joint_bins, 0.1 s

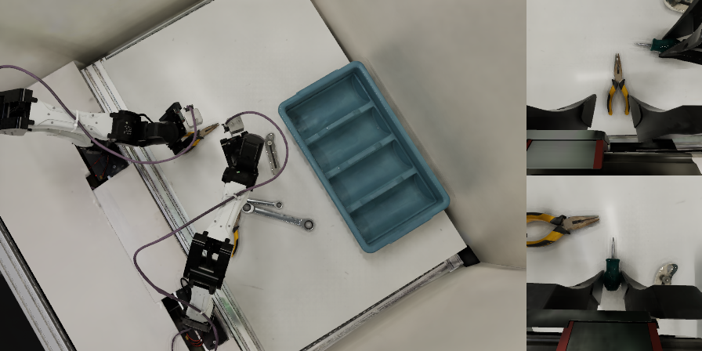R joints 41 126 88 -19 -25 -30, 352 71 25, 11 65 -75, 98 -20 -3, 34. L joints -35 66 31 -18 -21 -25, 247 194 66, 67 -2 -74, -5 -100 -2, 70. Camera 294 -176 1340, 6 10 -99, 85 -52 0

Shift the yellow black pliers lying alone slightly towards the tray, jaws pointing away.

128 128 128 127 128 128 0 127 128 128 128 128 127 208
